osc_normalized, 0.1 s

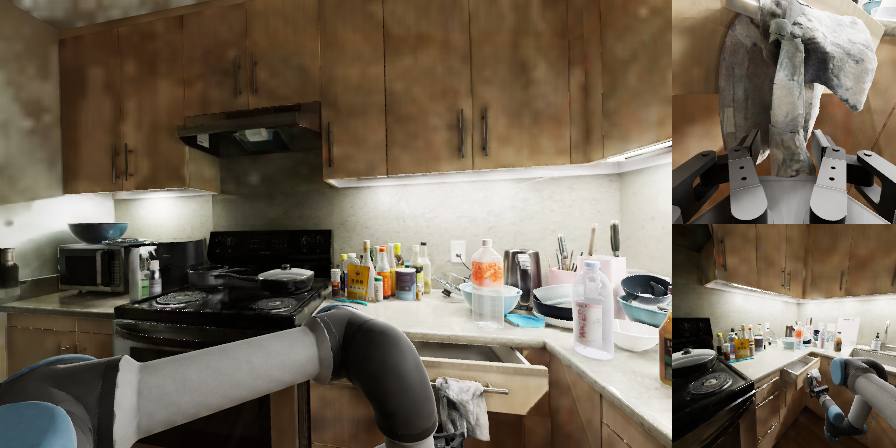R 693 -310 -182, 84 -53 -14, -49 -84 26, 47. Camera -70 -312 368, 93 38 0, 38 -93 -2

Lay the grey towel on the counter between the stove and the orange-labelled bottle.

[0.000, 0.000, 0.000, 0.000, 0.000, -0.006, -0.09]
